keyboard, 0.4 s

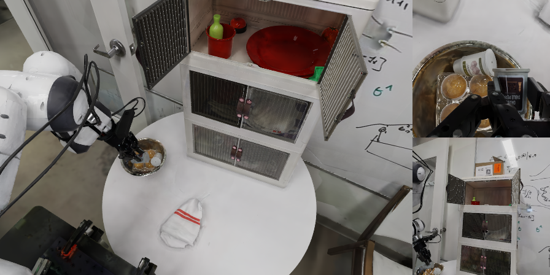R -271 957 627, 58 81 -11, -4 -10 -99, 34. Camera 1100, 0 80 60, 100 0 0

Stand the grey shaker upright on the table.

> f1 x34
